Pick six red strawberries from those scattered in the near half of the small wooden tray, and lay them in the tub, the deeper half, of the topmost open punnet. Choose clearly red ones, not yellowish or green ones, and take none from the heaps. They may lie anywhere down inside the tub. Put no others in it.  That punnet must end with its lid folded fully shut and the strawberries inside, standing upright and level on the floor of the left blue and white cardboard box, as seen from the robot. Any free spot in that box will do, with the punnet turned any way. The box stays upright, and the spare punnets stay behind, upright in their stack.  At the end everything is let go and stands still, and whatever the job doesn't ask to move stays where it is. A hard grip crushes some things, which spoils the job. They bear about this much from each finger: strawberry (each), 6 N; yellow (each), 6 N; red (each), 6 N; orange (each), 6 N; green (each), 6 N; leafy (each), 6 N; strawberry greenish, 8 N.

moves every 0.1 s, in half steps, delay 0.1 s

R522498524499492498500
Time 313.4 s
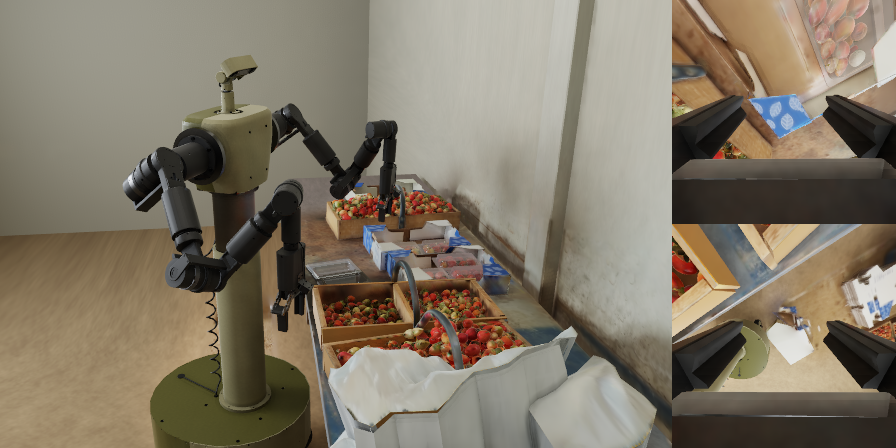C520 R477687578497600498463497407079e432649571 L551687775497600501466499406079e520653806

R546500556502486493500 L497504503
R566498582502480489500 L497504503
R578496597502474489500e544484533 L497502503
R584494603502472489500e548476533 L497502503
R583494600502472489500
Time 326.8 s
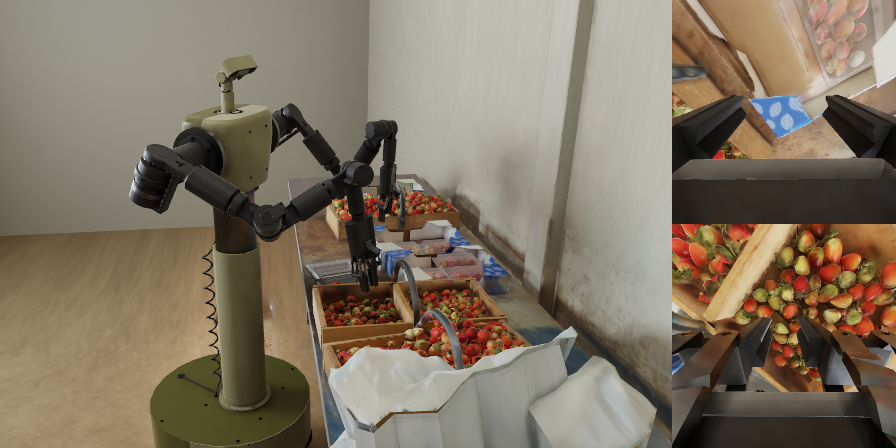C520 R530690640517598491426507433029e462632609 L551687775496600501466499406079e520653806

R501522497492554495500
R504538494494534496500
R505548492497518499500
R506548494
R504536492
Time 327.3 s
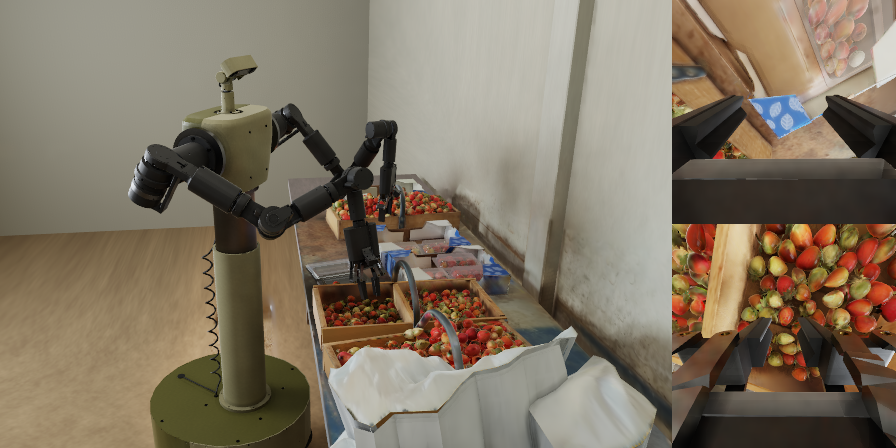C520 R531700639516597482410507457029e462635616 L551687775496600501466499406079e520653806

R502524495
R501512497
hold
hold
hold
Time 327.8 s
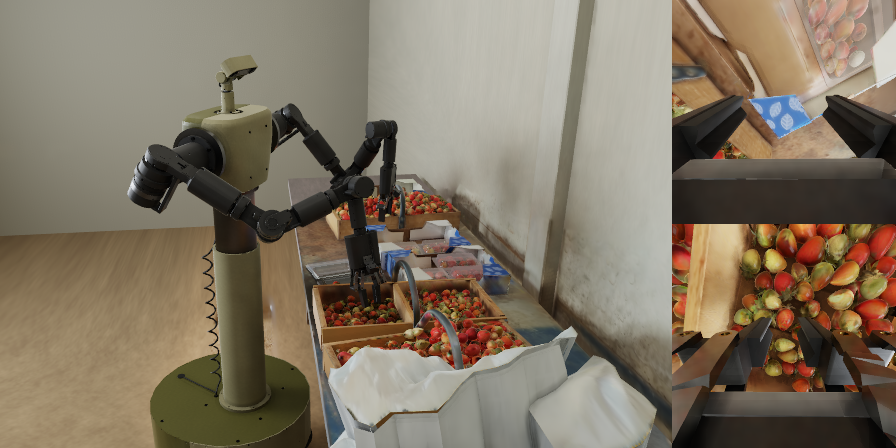C520 R531703638516597482410506457029e461637616 L551687775496600501466499406079e520653806

R503510497498498501491
R504518494498498501491
R504522494500500500493
R504524494
R504524492
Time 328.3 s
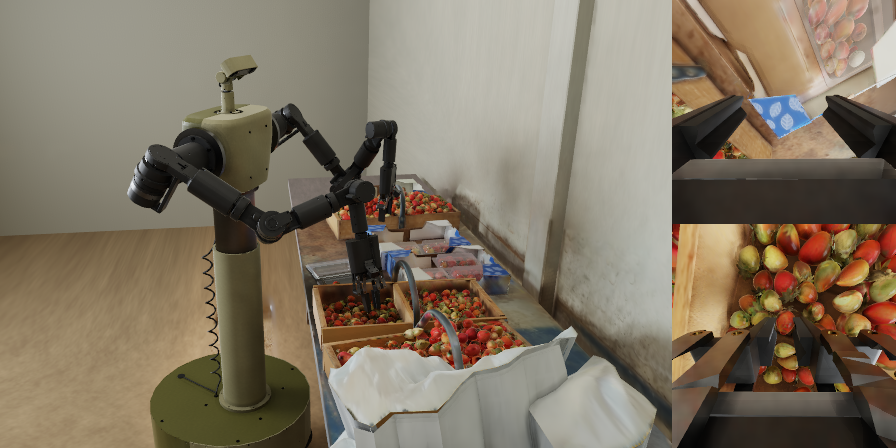C520 R532707637516597481410506457018e461637616 L551687775496600501466499406079e520653806

R504524492
R503512497500500500511
R500504500498500501511
R500500500499500498508
hold
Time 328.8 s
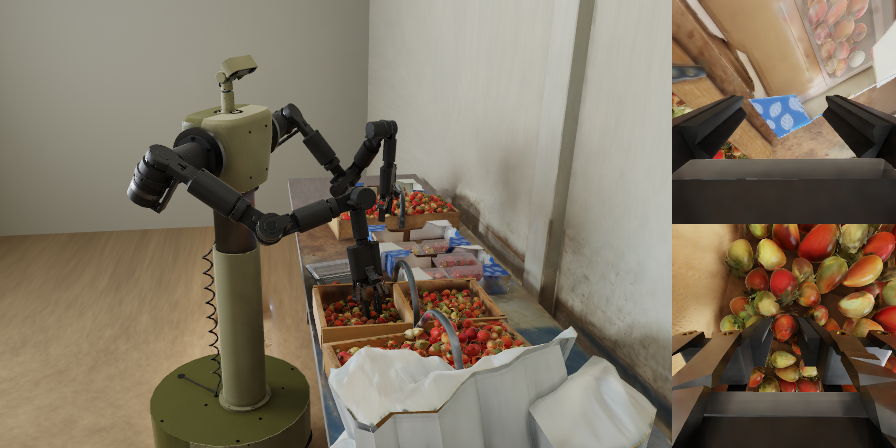C520 R533710636515597480410505457027e460638616 L551687775496600501466499406079e520653806

hold
hold
R502506499500500500496
R503512497
R501506497500500500492
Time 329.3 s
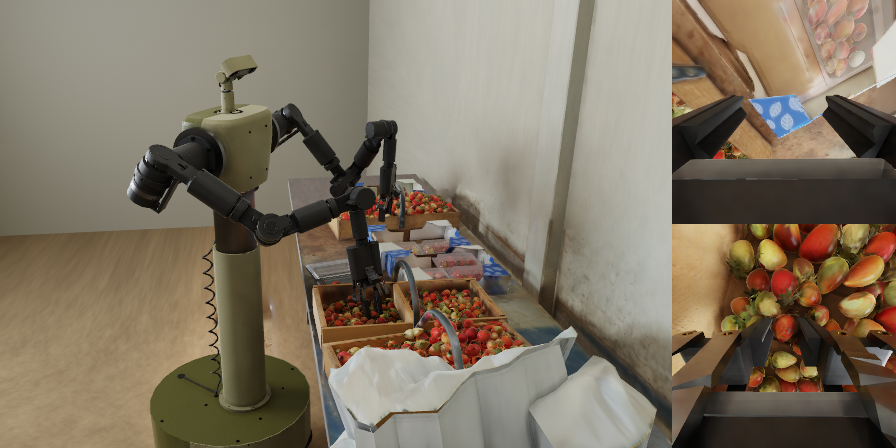C520 R533710636516597481410506457025e460639616 L551687775496600501466499406079e520653806

R496510499501500502495
hold
R492504501
R496500501
hold
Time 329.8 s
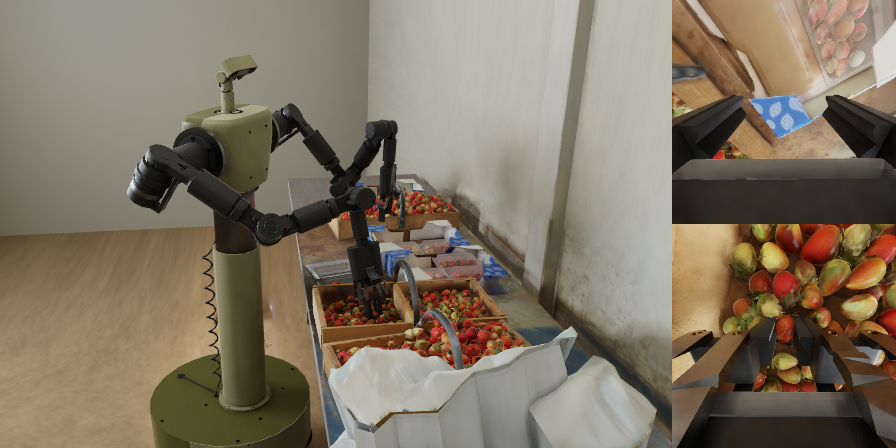C520 R533710635516597481410506457018e460638616 L551687775496600501466499406079e520653806

R496484501
R493468505
R490438512
R485412518
R489414517
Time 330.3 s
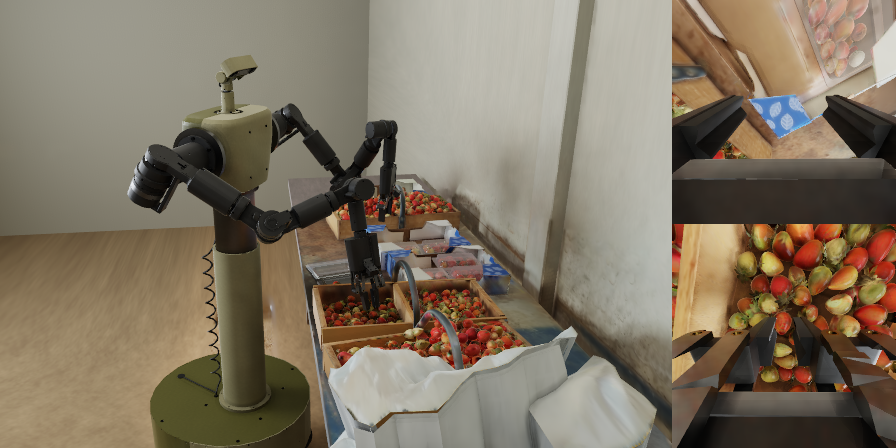C520 R531702637515597480410505457018e461636616 L551687775496600501466499406079e520653806

R490430512
R494464506
R499490503e504488492
Re501494491
hold
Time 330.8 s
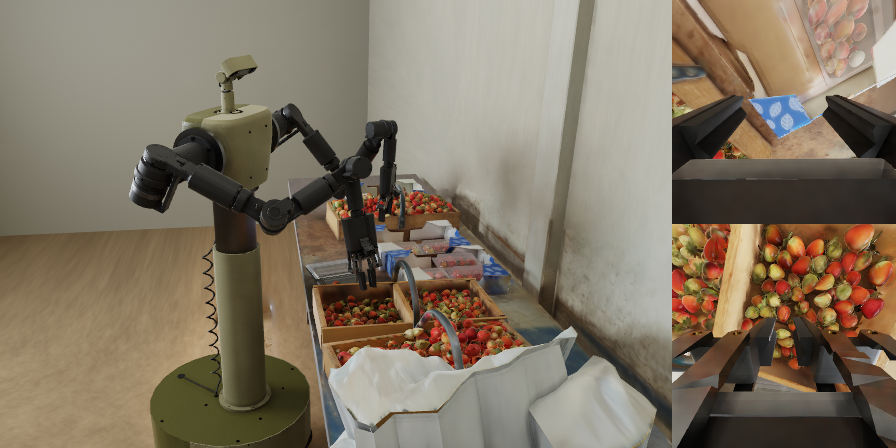C520 R529690640515597481410506457018e464631616 L551687775496600501466499406079e520653806

hold
hold
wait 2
R501502496499460503516
R501502491498420507516
R501502485499412509512
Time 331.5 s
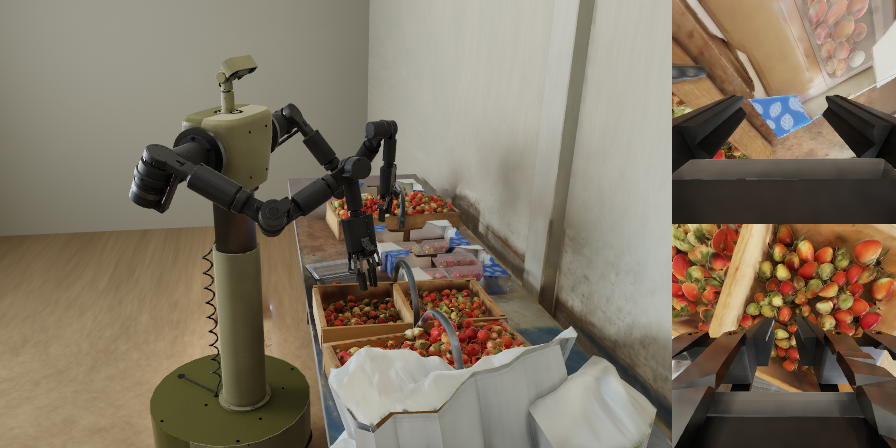C520 R529690639517597485427502431031e463630611 L551687775496600501466499406079e520653806

R501502485499414509500
R502504487501414508500
R502506489501412508500
R502516489501422508500
R503526490500432506500
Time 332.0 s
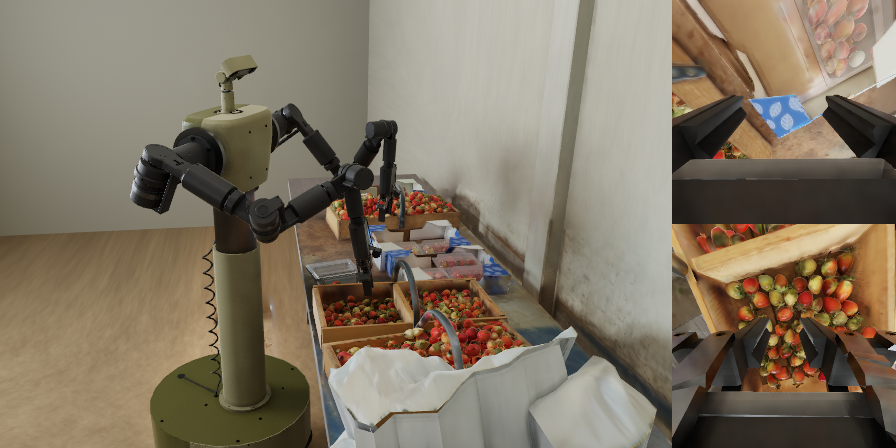C520 R529692636515599499502499400033e461629599 L551687775496600501466499406079e520653806

R507544495499464504500
R508558499
R505546502
R503526501
R503510501
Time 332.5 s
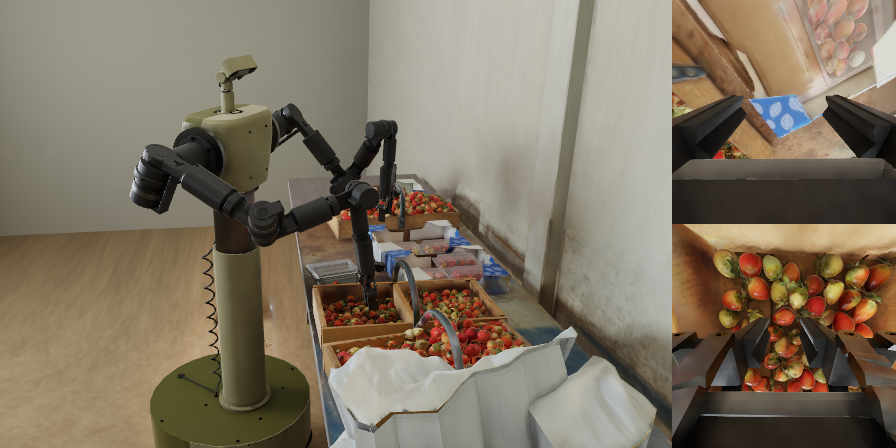C520 R530702636513599501518499402033e460631598 L551687775496600501466499406079e520653806

hold
hold
hold
R503516501499490498495
R506532504497482499495
R505534502497488499500
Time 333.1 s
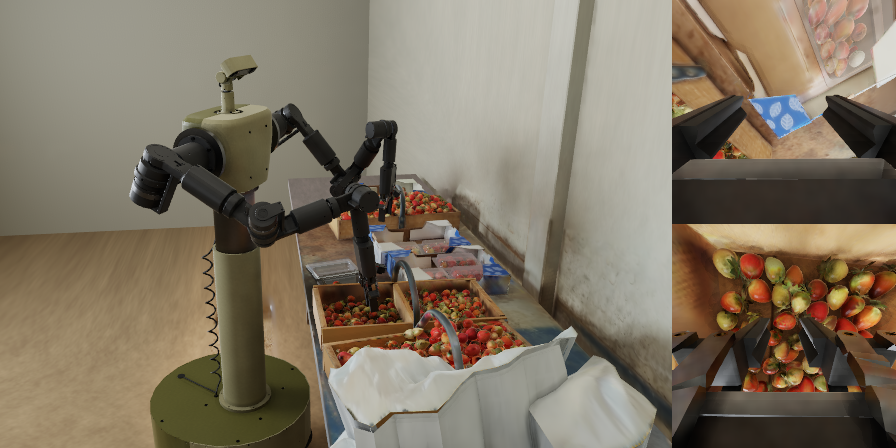C520 R531705636514599502523498403030e460632599 L551687775496600501466499406079e520653806

R505526502
R503524501
R503526501
R502516499501500502495
R500504500501500502495
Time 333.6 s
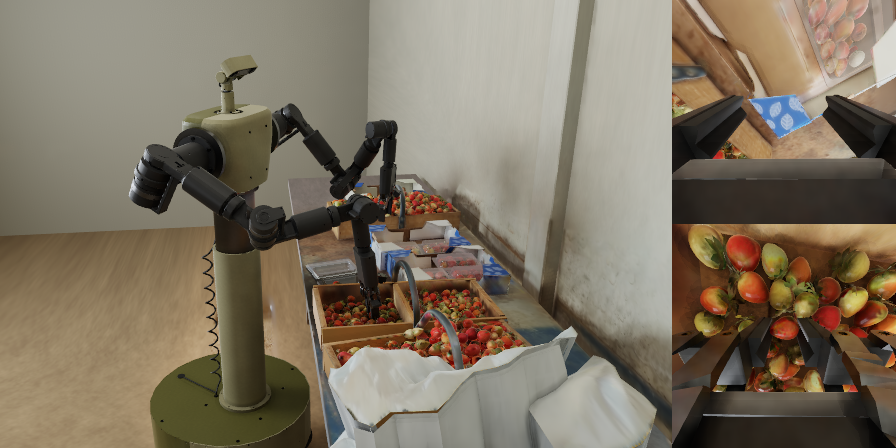C520 R532713636514599501526498404027e459634600 L551687775496600501466499406079e520653806

hold
hold
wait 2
R498484501
R496468499
R490436497
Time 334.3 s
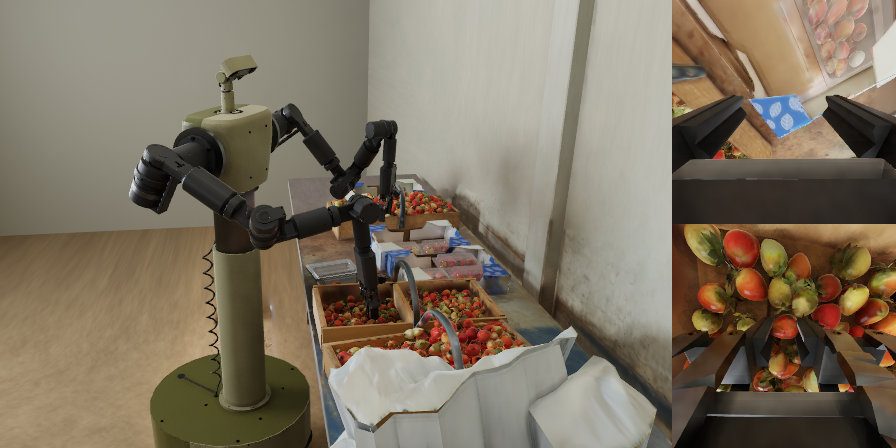C520 R532710636513599501526498404022e460632599 L551687775496600501466499406079e520653806

R486408497
R489416498
R492430496
R495462498
R500490500
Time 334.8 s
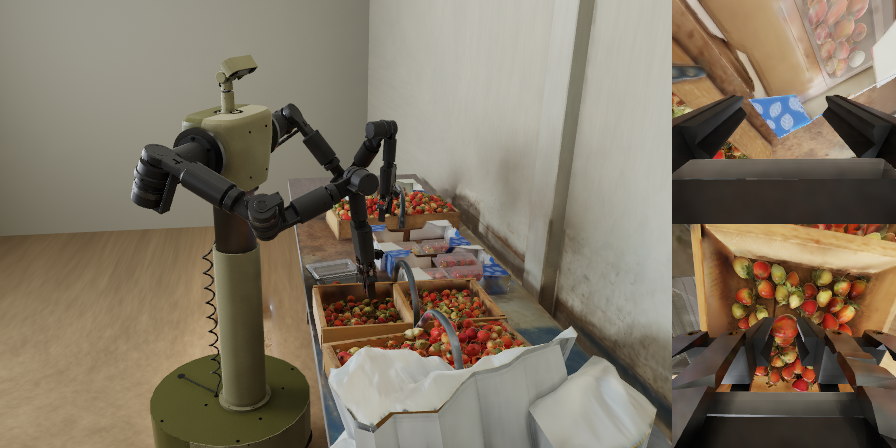C520 R529691635514599501526498404022e462626597 L551687775496600501466499406079e520653806

hold
hold
R487490522504522499500
R473482544508546499500
R460482566511564502500
R450484580513578502500
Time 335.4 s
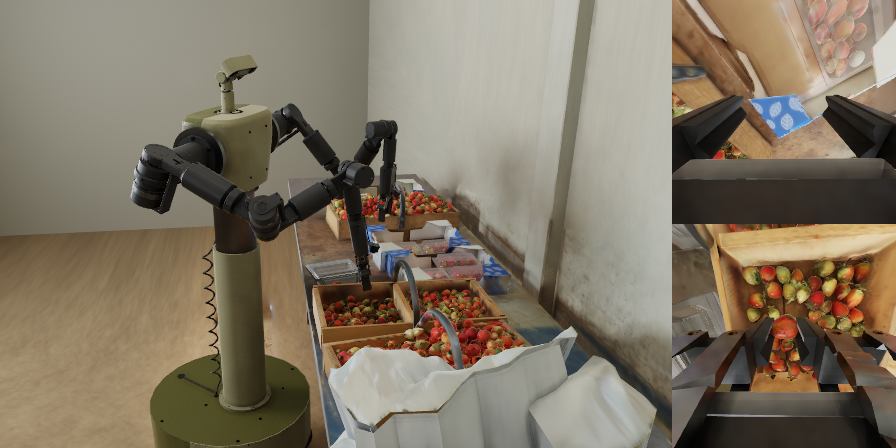C520 R524688643515599502493503400022e461629601 L551687775496600501466499406079e520653806

R449494587515582501500
R448502585515582501500
R448504585514582503500
R450504584514580503500
R457518575513576502500
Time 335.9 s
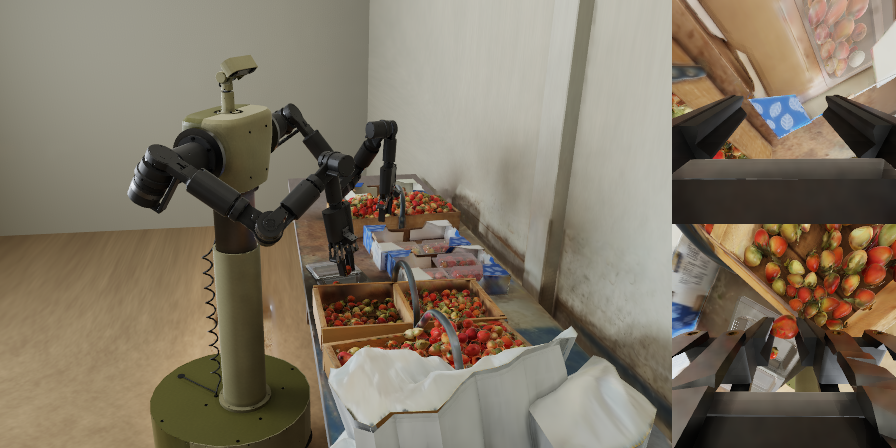C520 R511688666516599504423515438022e459639615 L551687775496600501466499406079e520653806

R464530566513570500500
R483556542506538500500
R501578525503506501500
R506576511
R508566504
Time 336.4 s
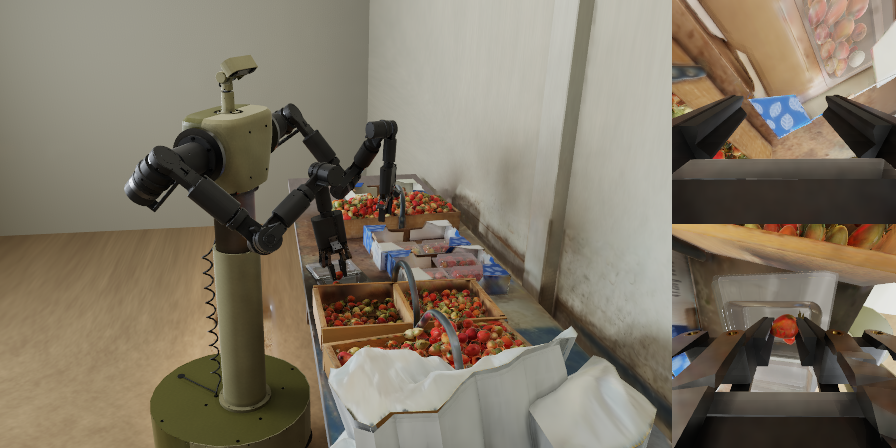C520 R508702676517598505408518465022e454649625 L551687775496600501466499406079e520653806

R505540502500500500510
R503516501500500500510e504496488
R500504500500500500508e507492489
hold
hold
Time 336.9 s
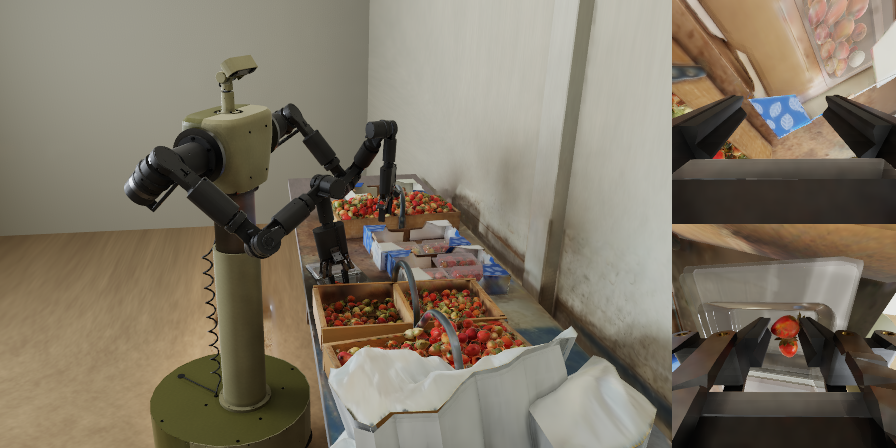C520 R509708676517598504408518465031e453650623 L551687775496600501466499406079e520653806

hold
R495470498
R490438497
R496414482497492499500
R499404468496482499500
R522440443491446499500
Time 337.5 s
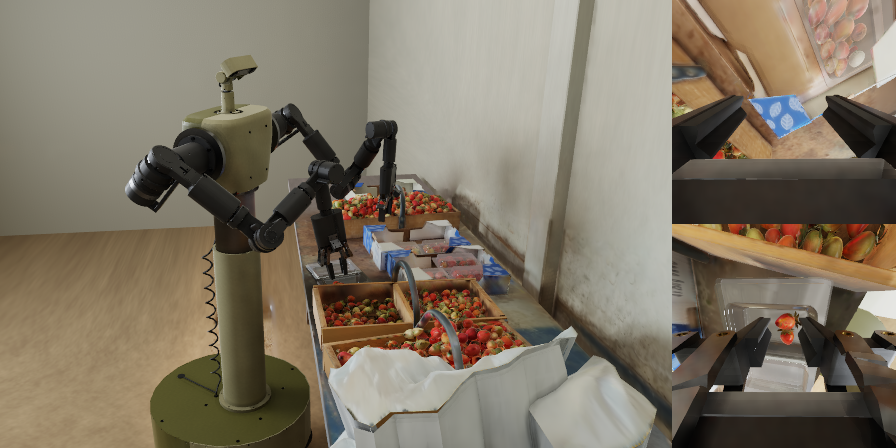C520 R507694674517598504410517461031e456645621 L551687775496600501466499406079e520653806

R542480423487412498500
R551498407484406497500
R554502404484406497500
R556504401484408497500
R557502405484408497500
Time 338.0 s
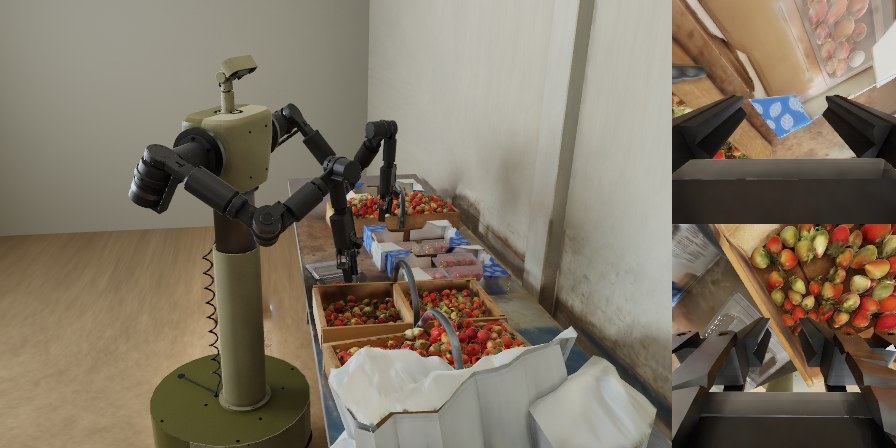C520 R520690650515599504479507402031e461631603 L551687775496600501466499406079e520653806

R558504402484408497500
R556504403484406497500
R551512413485414499500
R549522423487420498500
R533546456493458498500
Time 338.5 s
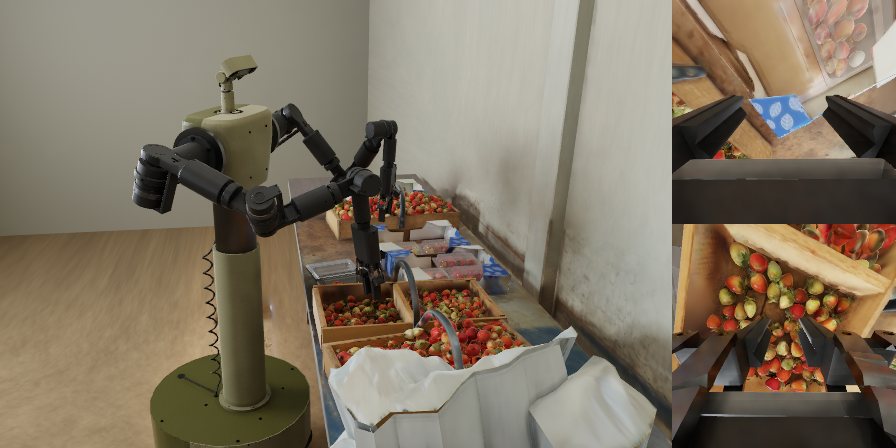C520 R533693627513599501562493422031e461623593 L551687775496600501466499406079e520653806

R518564485
R506550500
R502528499
R503512501
hold
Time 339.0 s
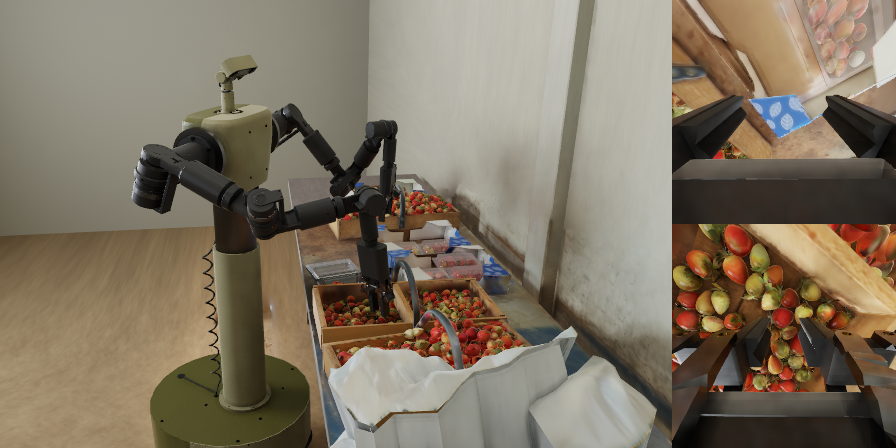C520 R536703624514599501564492423031e461624594 L551687775496600501466499406079e520653806

hold
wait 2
R501510502500496500494
R503518503500492500494
R504522505500492500495
R506522504500492500500
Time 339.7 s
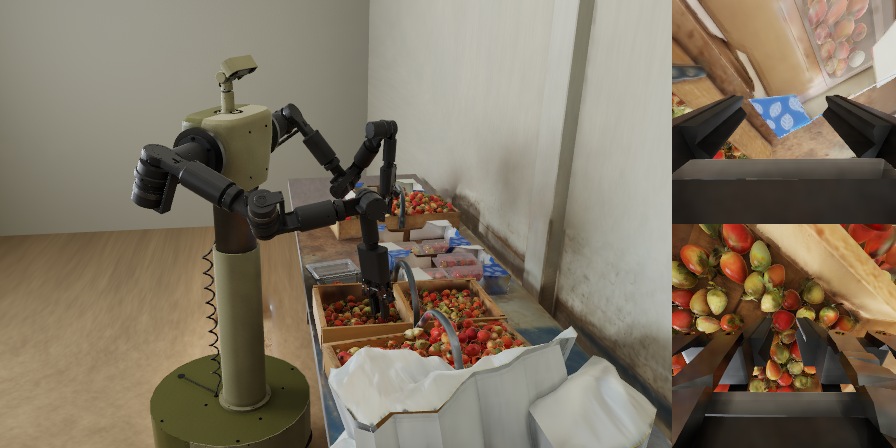C520 R537705625514599502566492426025e461625595 L551687775496600501466499406079e520653806

R503524503500492500500
R504524505500492500500
R503512503500496500510
R501502502500500500510
R500500500500500500508
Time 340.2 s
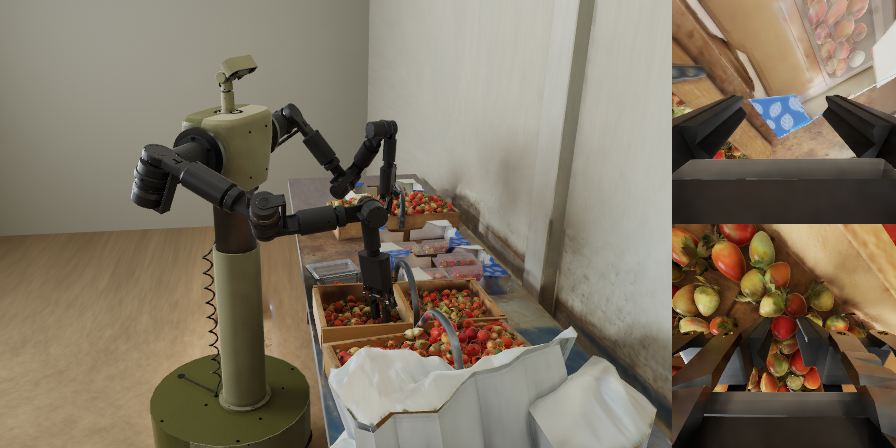C520 R537710626514599502571492430032e461626597 L551687775496600501466499406079e520653806

hold
hold
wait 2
R500506500500500500496
R502512499
R500508500500500500491
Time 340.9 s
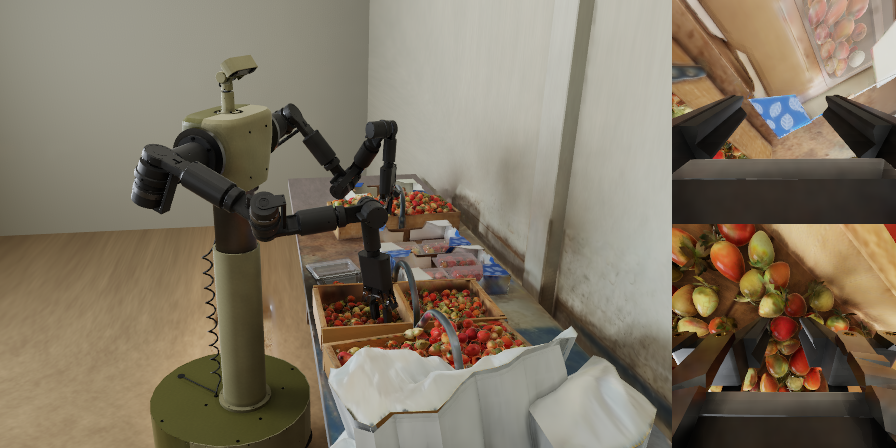C520 R538711626514599503571492430030e461627597 L551687775496600501466499406079e520653806

R500502500500500500494
hold
hold
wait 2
R498486501
R496470499
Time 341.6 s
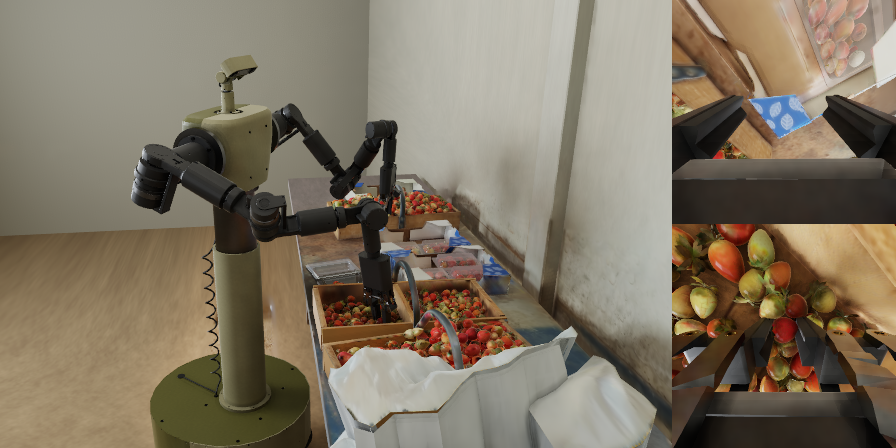C520 R537711626513599503571492430023e461626596 L551687775496600501466499406079e520653806

R490438497
R489410498
R490416497
R492432496
R496464499
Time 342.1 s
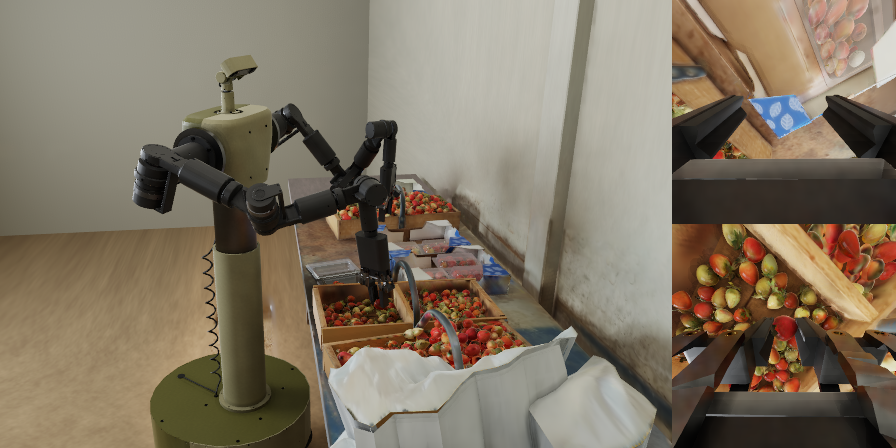C520 R535694625513599502571492430023e462621593 L551687775496600501466499406079e520653806

R500488500
hold
hold
hold
hold
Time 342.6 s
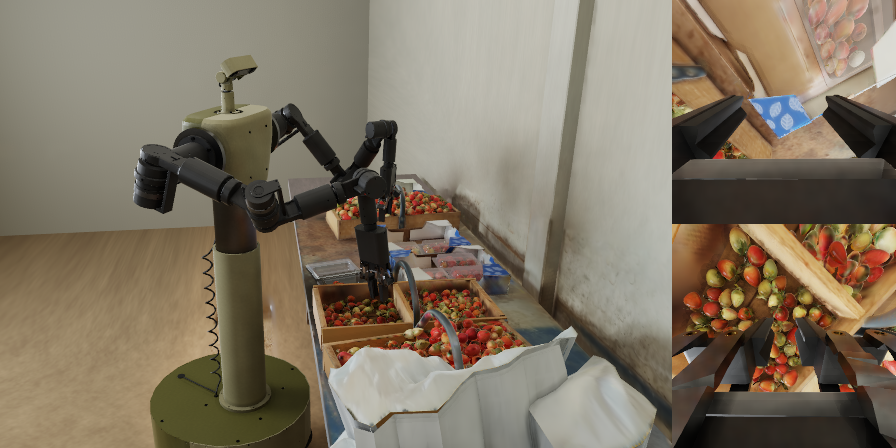C520 R535691625514599502571492430023e462619592 L551687775496600501466499406079e520653806

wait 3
R498518505500520500508
R495536508503540501508
R498548507503524501507
R505554502
R505540502
R503524501
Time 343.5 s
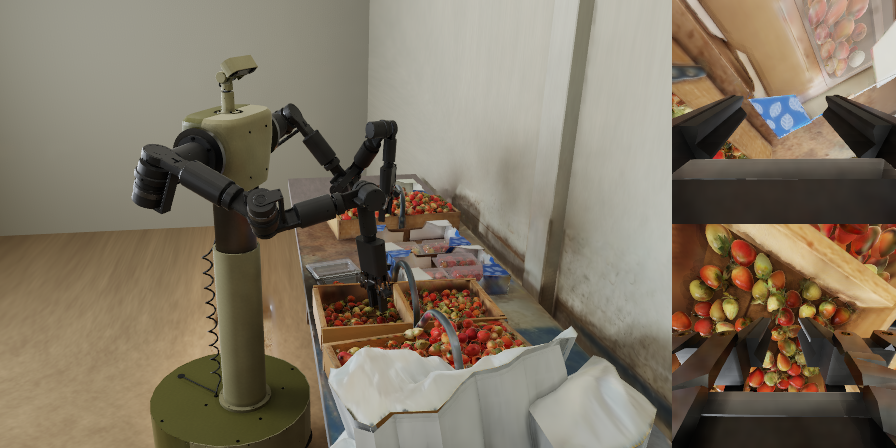C520 R535702627513599501557493418030e461624594 L551687775496600501466499406079e520653806

R503510501
hold
hold
hold
R504516499500498500496
R506530498
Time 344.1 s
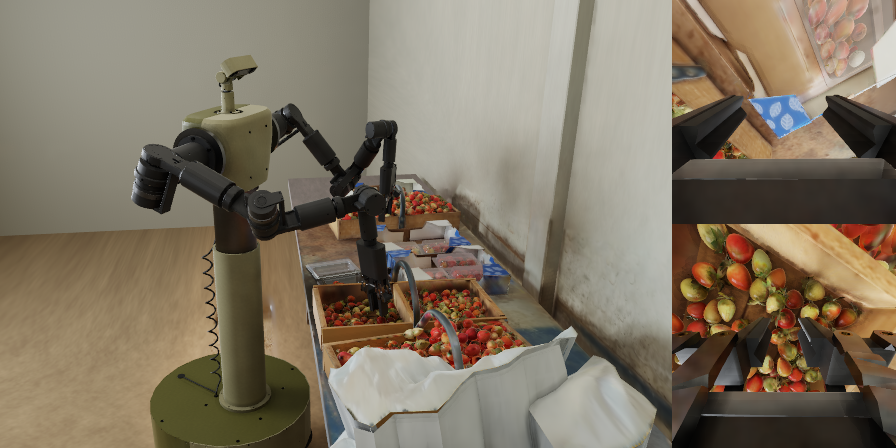C520 R536703626514599501557493418030e461625595 L551687775496600501466499406079e520653806

R504532499
R504528501
R503526501
R503524501
R502514499502500499494
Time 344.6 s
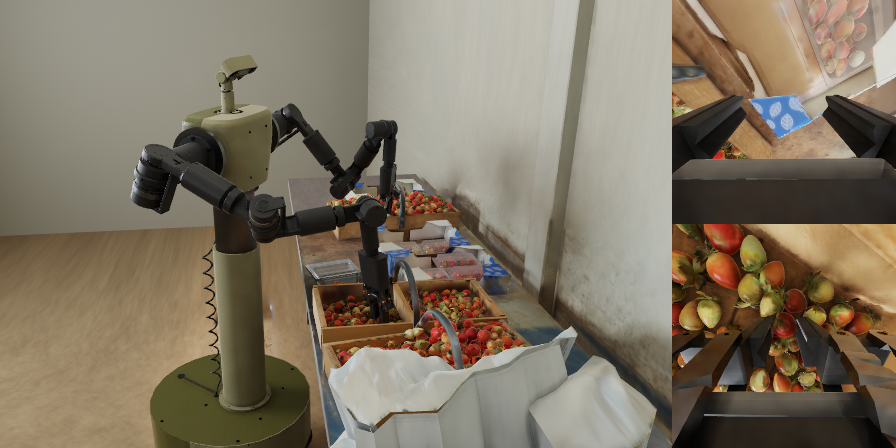C520 R537711626514599501558493419026e461628597 L551687775496600501466499406079e520653806

R500504500502500499494
hold
hold
hold
hold
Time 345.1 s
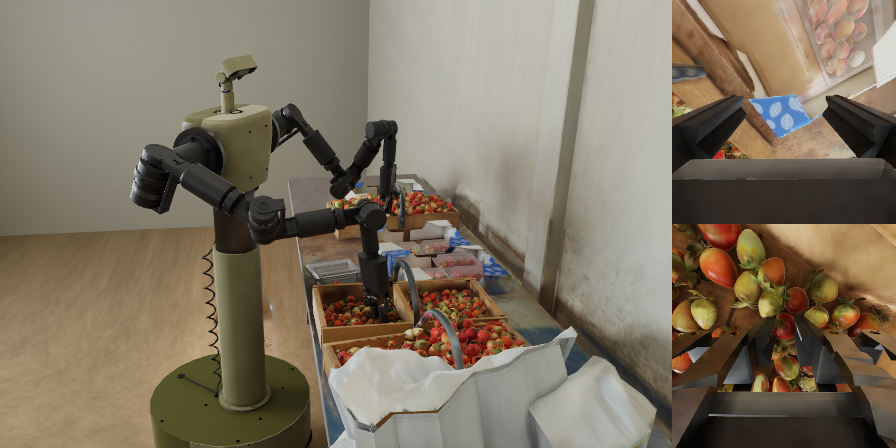C520 R537712626514599502558494419020e461628596 L551687775496600501466499406079e520653806

R498484501
R496468499
R491436499
R489410498
R490418497
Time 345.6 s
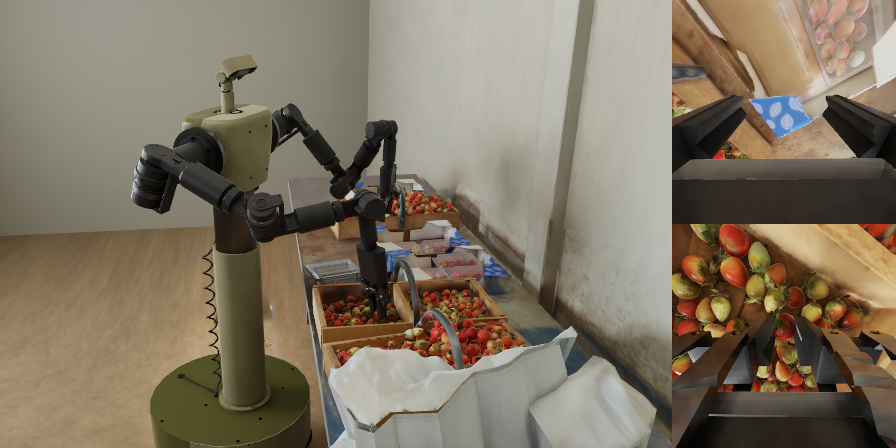C520 R535700626513599502558494418020e461625594 L551687775496600501466499406079e520653806

R492432496
R495464498
R499488498
hold
hold
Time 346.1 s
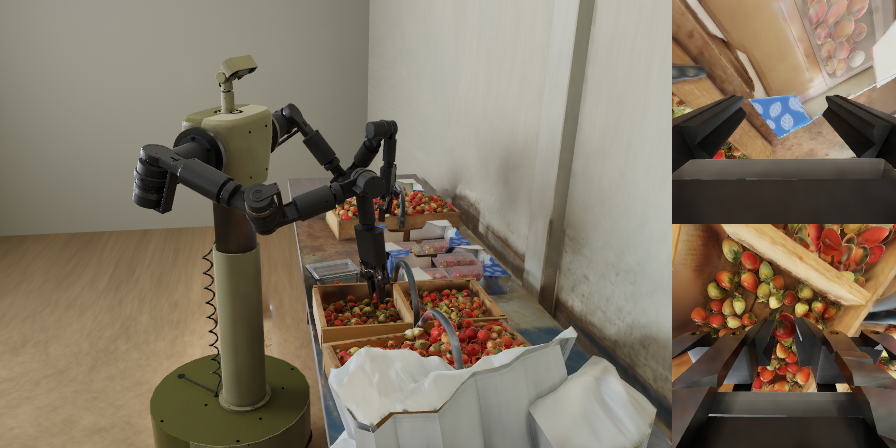C520 R534691625514599502558493418020e462621592 L551687775496600501466499406079e520653806

hold
R488492530503528501500
R476484562507554502500
R464482594511574500500
R457484609515590501500
R453494617516592503500
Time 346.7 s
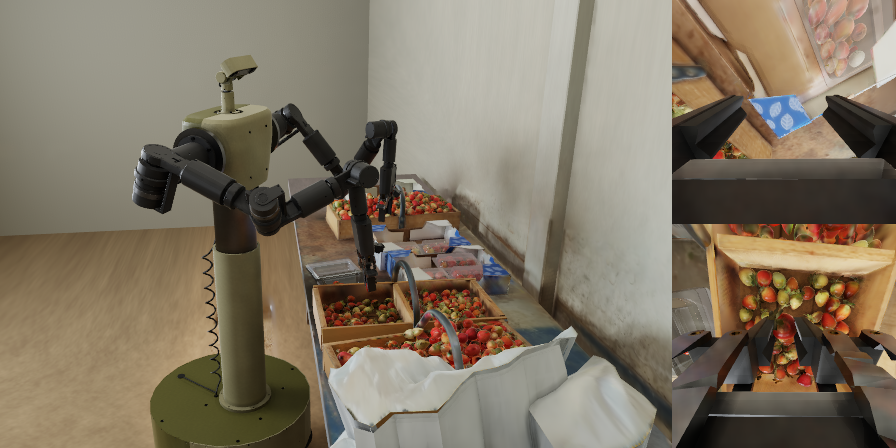C520 R528688640514599502512500401020e463624599 L551687775496600501466499406079e520653806

R454502613516594503500
R452502620515594501500
R453504617515594501500
R456510612515592501500
R459514604516592503500
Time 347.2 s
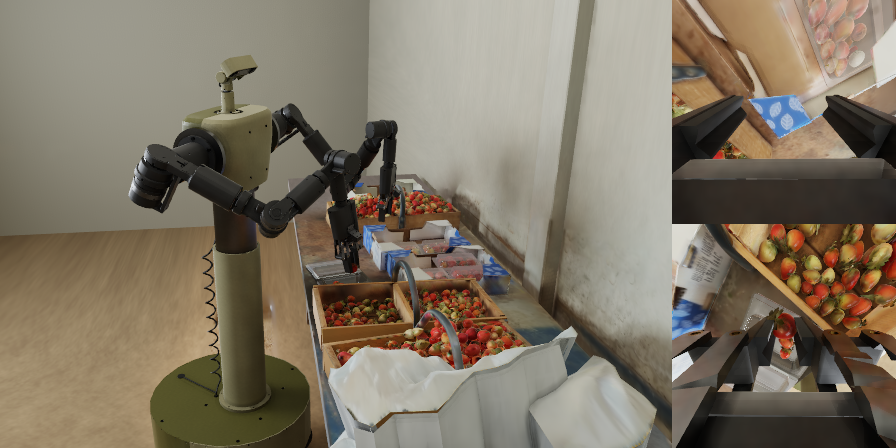C520 R516689673516599503422515440020e462635620 L551687775496600501466499406079e520653806

R477546578511558500500
R494576549504522501500
R504584522503510501500
R510574509
R506546500500500500509
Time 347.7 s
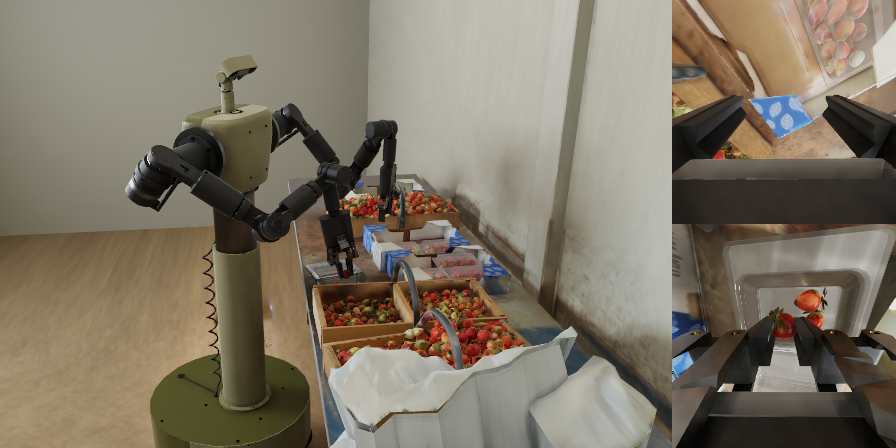C520 R514705686517598504408517466020e457643632 L551687775496600501466499406079e520653806

R502518499500500500509e505494490
R500504500500500500507e507490491
hold
hold
hold
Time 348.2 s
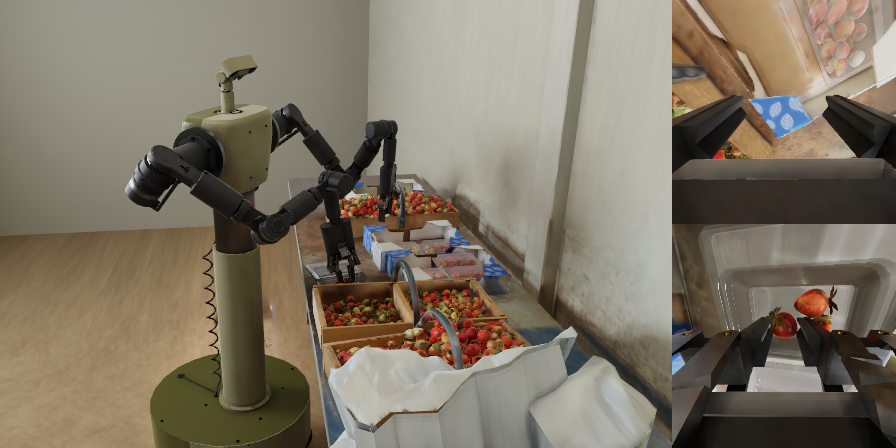C520 R514708685517598504408517465027e457643631 L551687775496600501466499406079e520653806

R496474499
R493448498
R493420488
R494402477
R517434441494494494500
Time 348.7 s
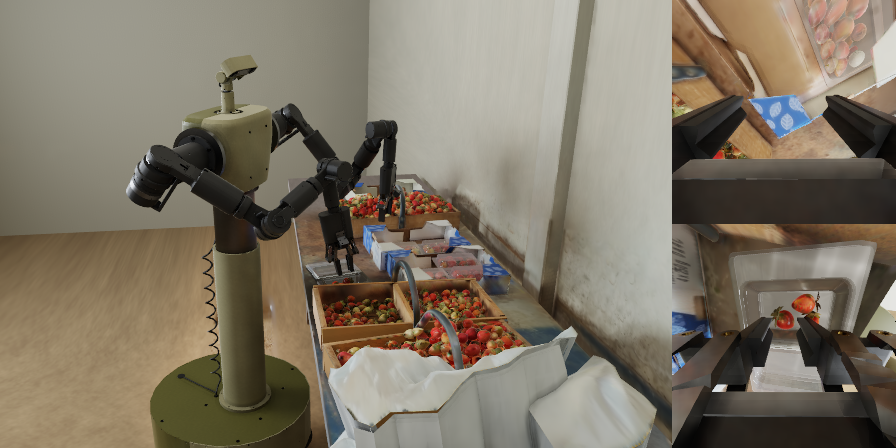C520 R513692683517599503408517466027e459639627 L551687775496600501466499406079e520653806

R539472409488490490500e517474436
R548494397486492490500e510480428
R553500395488494491500
R552506396488494491500
R552506396488492491500
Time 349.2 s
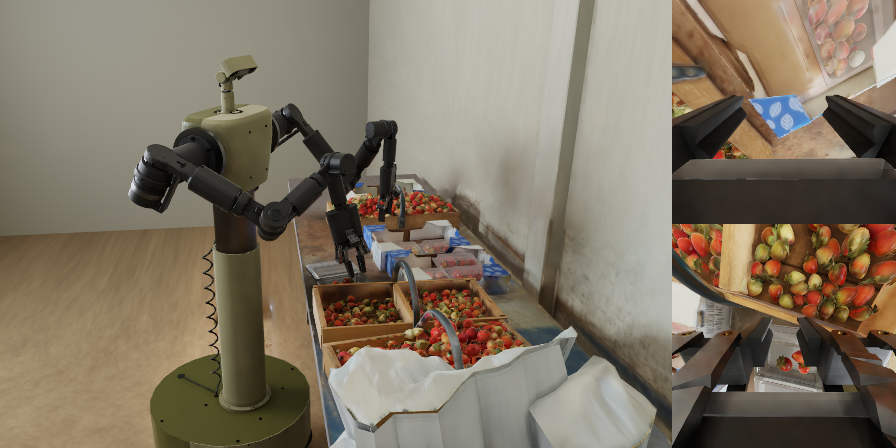C520 R524690657525597494412520456027e462634613 L551687775496600501466499406079e520653806

R552504396488492491500
R552504396490494489500
R551520405490494491500
R550536414491494493500
R538548448494498496500
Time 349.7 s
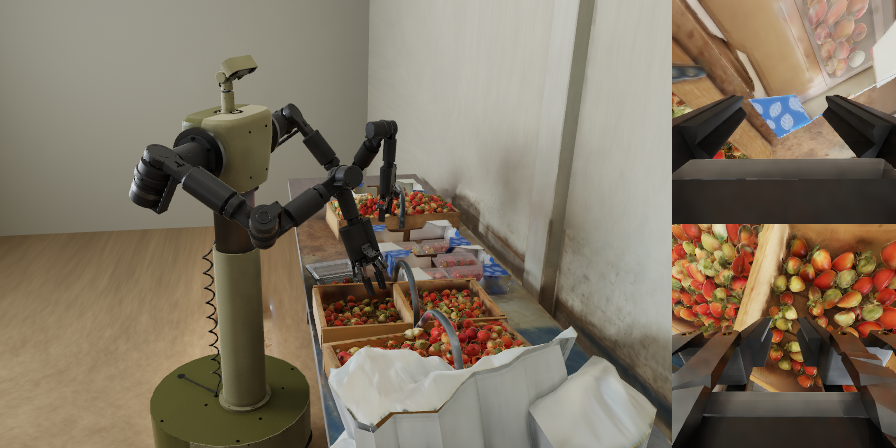C520 R537692634533594488418523448027e459634600 L551687775496600501466499406079e520653806

R525558480
R514542497
R508524497
R504510499
hold
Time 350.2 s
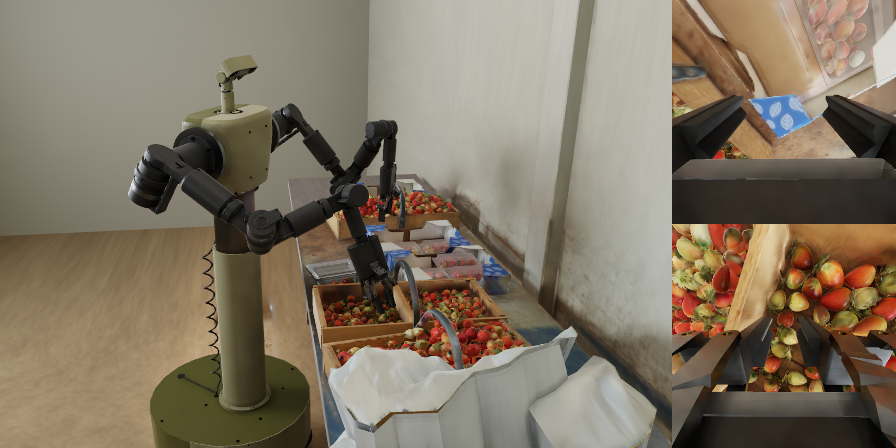C520 R542702629534593487418523448027e457637598 L551687775496600501466499406079e520653806

hold
hold
R504514494524512506493
R509526488549522512493
R508530487542520510495
R508530493525514506500
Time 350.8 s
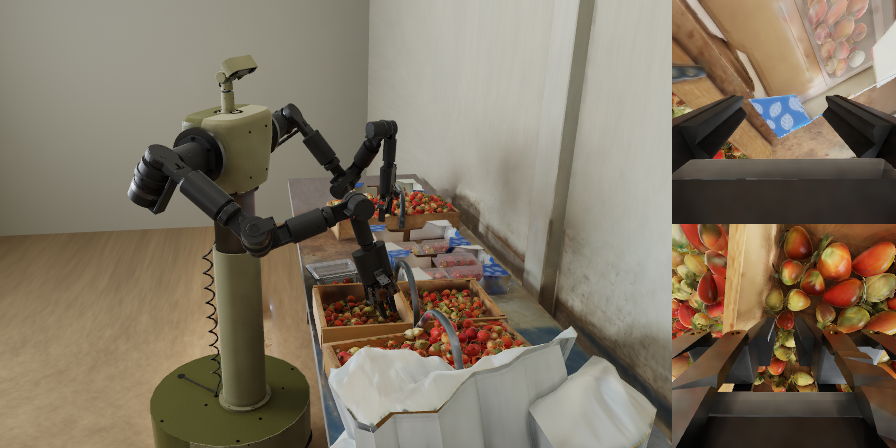C520 R543706627529596503412527461020e456638596 L551687775496600501466499406079e520653806

R507528502511506502500
R507528502
R504516501500500500496
hold
hold
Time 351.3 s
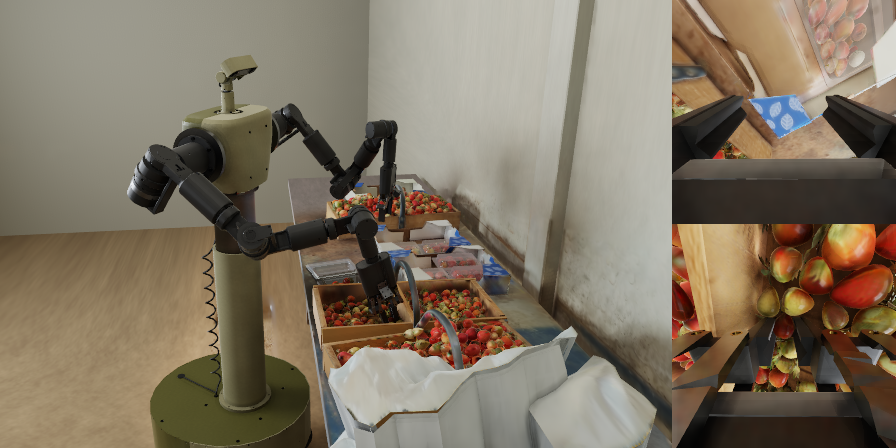C520 R545712628528596510410529467016e455639595 L551687775496600501466499406079e520653806

hold
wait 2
R495484498
R490468497
R483438494
R475410490
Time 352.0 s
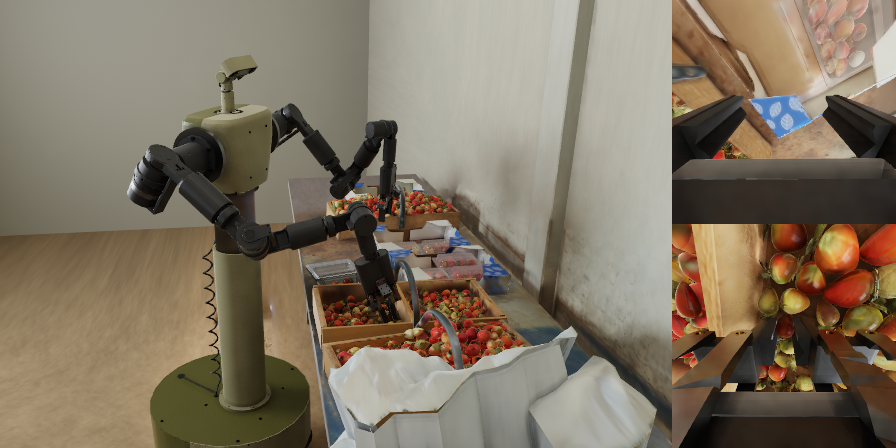C520 R542705627527596509410528467016e455638594 L551687775496600501466499406079e520653806

R479416489
R482432492
R490464495
R497490499e501502504
Re501506508
